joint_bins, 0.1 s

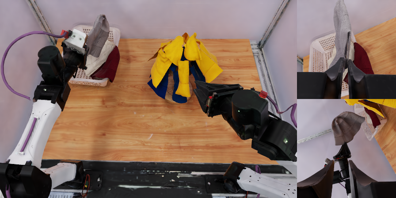R joints 51 46 71 -45 29 110, 207 -135 391, 89 34 -31, -35 6 -94, 25. L joints -4 67 63 -1 13 18, 403 252 344, 95 -29 -9, -30 -91 -28, 7. Camera -161 -6 962, 50 3 -87, 3 -100 -2

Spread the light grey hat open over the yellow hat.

128 128 128 128 128 128 76 124 124 129 124 120 113 14
